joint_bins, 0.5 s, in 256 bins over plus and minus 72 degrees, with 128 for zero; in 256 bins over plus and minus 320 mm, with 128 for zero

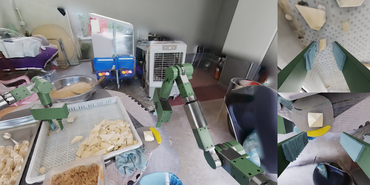R joints 162 -101 -106 -66 17 124 -70, 653 -95 118, 19 9 -98, 97 12 20, 70. L joints -150 -52 149 -84 -66 97 -45, 662 450 32, 0 -1 -100, 12 -99 1, 35. Torso joints 505. Base. Camera 133 -2 582, 86 1 -51, 2 -100 2

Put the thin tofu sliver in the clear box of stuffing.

128 128 128 128 128 128 128 207 130 129 129 128 129 126 129 102 128 128 128 128
